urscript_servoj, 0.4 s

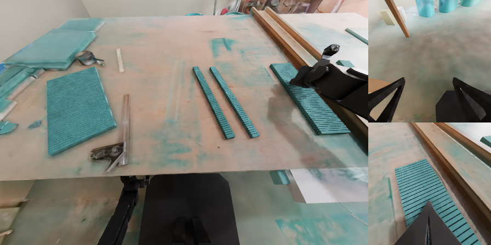R joints -46 64 58 -94 -80 -48 29, 635 -479 29, 72 -28 -64, -38 -92 -2, 0. L joints -28 -8 3 71 1 1 15, 303 298 -350, 84 8 -53, 0 -99 -15, 100. Torso joints 120. Base. Camera 220 25 362, 50 0 -87, 0 -100 0
servoj([-0.8103, 1.1097, 1.0050, -1.6424, -1.4050, -0.8369, 0.5002]) # right
rq_move(255) # right
servoj([-0.4891, -0.1408, 0.0592, 1.2317, 0.0099, 0.0127, 0.2568]) # left
rq_move(1) # left
set_torso([0.120])
set_base([0.000, 0.000, 0.0000])

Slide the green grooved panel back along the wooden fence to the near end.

servoj([-0.6712, 1.2392, 0.9366, -1.8129, -1.4801, -0.8473, 0.4299]) # right
rq_move(2) # left
